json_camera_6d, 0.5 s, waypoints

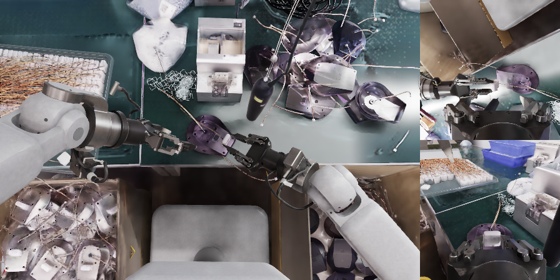R 45 1 898, -74 -34 58, 53 -83 19, 29. L -65 -2 768, 61 9 78, -71 -38 60, 87. Camera 951, 0 -22 -98
{"right": {"position": [0.045, 0.001, 0.898], "rotation": [-0.418, -0.447, -0.791, 0.532, -0.826, 0.185], "gripper": 0.029}, "left": {"position": [-0.065, -0.002, 0.768], "rotation": [-0.357, 0.919, 0.167, -0.705, -0.383, 0.597], "gripper": 0.087}}

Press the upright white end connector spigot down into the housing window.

{"right": {"position": [0.019, -0.011, 0.911], "rotation": [-0.422, -0.444, -0.791, 0.530, -0.828, 0.182], "gripper": 0.000}, "left": {"position": [-0.065, -0.002, 0.768], "rotation": [-0.358, 0.919, 0.167, -0.706, -0.383, 0.596], "gripper": 0.088}}
